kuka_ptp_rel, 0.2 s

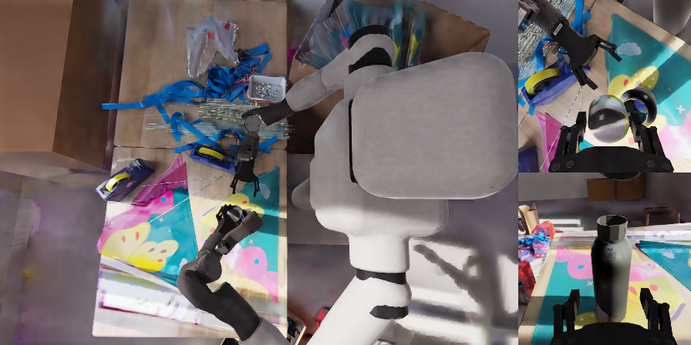R joints 1 22 -34 -68 15 -28 57, 280 19 150, 11 98 -13, 99 -12 -1, 71. L joints -43 53 56 -108 0 -15 -79, 305 102 286, -18 -50 -84, -56 76 -33, 52. Camera 226 105 1126, 0 -17 -99, -100 -2 0

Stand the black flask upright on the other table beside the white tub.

R: PTP_REL {A1 0.50, A2 -0.30, A3 -0.25, A4 0.84, A5 -0.41, A6 -0.50, A7 -0.07}
R: GRIP(72.4)
L: PTP_REL {A1 -5.24, A2 -0.16, A3 5.49, A4 -1.43, A5 1.98, A6 2.04, A7 -0.22}
L: GRIP(11.7)
